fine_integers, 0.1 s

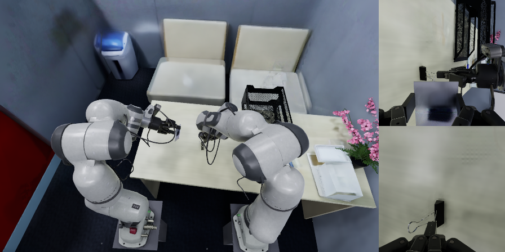R 426 -60 77, -3 31 -95, 8 -95 -31, 2. L 440 110 173, 0 -87 -50, 0 -50 87, 64. Camera -145 -3 1163, 53 4 -85, 4 -100 -2
42573,-6037,7701,-28260,-1189,294,195,44038,10959,17300,20918,11,-58,6361

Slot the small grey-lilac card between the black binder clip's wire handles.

42662,-5964,7515,-28292,-1189,268,41,44043,10967,17302,20915,10,-60,2373
